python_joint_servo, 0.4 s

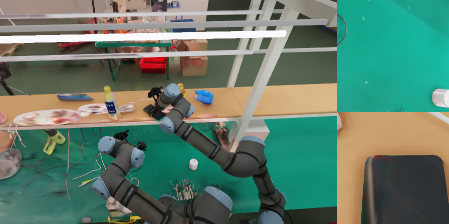R joints -35 -124 -39 -76 83 10, 624 274 463, 39 35 -85, 67 -75 0, 75. L joints -32 -58 -107 -109 60 33, 353 367 396, 39 -32 -86, 34 -82 46, 87. Camera -226 238 1286, 71 -5 -70, -7 -100 0
right.servo_j([-0.619, -2.170, -0.678, -1.326, 1.456, 0.179])
right.gripper.move(0.075)
left.servo_j([-0.561, -1.020, -1.873, -1.899, 1.047, 0.574])
left.gripper.move(0.087)

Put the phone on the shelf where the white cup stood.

right.servo_j([-0.616, -2.155, -0.665, -1.354, 1.455, 0.182])
right.gripper.move(0.088)
left.gripper.move(0.088)
